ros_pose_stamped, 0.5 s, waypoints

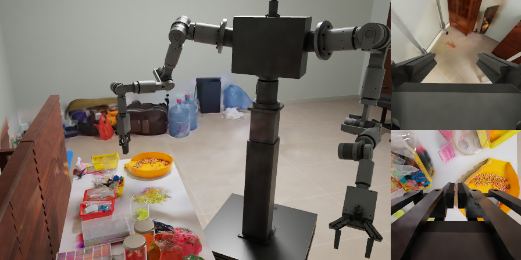R 276 -710 166, 0 1 -100, -97 -26 0, 6. L 699 463 223, 74 -1 -67, -2 -100 0, 74. Base. Camera 1671 422 930, -84 -42 -34, -45 89 0
right_pose: {position: {x: 0.2762, y: -0.7097, z: 0.1661}, orientation: {x: -0.794, y: 0.608, z: 0.001, w: 0.003}}
right_gripper: {position: 0.0058}
left_pose: {position: {x: 0.6990, y: 0.4633, z: 0.2233}, orientation: {x: 0.914, y: -0.010, z: 0.405, w: 0.003}}
left_gripper: {position: 0.0742}
base: {forward: 0.0000, left: 0.0000, turn_left: 0.000}

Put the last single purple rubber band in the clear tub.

right_pose: {position: {x: 0.2681, y: -0.8329, z: 0.1080}, orientation: {x: -0.833, y: 0.554, z: -0.002, w: -0.001}}
right_gripper: {position: 0.0000}
left_pose: {position: {x: 0.6991, y: 0.4631, z: 0.2233}, orientation: {x: 0.914, y: -0.010, z: 0.405, w: 0.003}}
